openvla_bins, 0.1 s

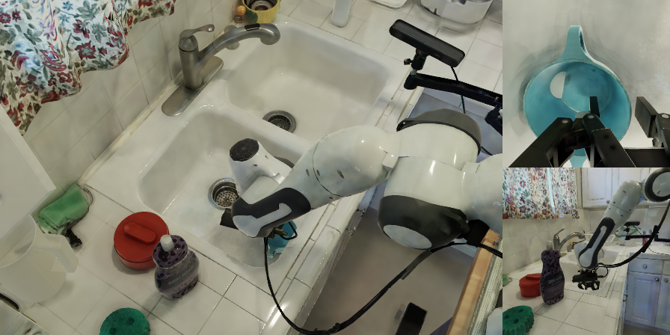R 40 168 1277, 16 61 78, -92 -20 34, 42. Camera 1007, 0 -55 -83

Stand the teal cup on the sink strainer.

128 128 128 128 128 128 122
